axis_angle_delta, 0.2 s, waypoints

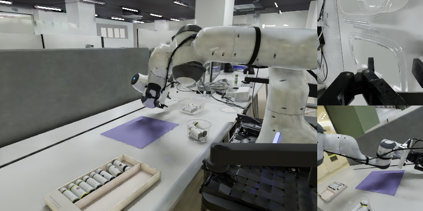R 648 -376 54, -16 -82 -56, 8 55 -83, 56. Camera 20 758 417, 50 -82 -28, -85 -52 0

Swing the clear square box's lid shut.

position: 0.6 -0.6 -1.2; rotation: 0.29 -0.63 0.72 1.4; gripper: 5.6
